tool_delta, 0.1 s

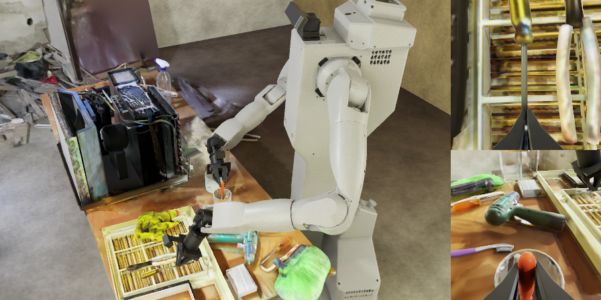R -13 1222 1532, 17 27 -95, -98 -1 -18, 15. L -164 1288 1163, -47 87 -17, -31 1 95, 3. Camera 1340, 0 56 83, 100 0 0

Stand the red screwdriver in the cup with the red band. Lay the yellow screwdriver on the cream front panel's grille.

R496497503500499500516 L496503503499499501515
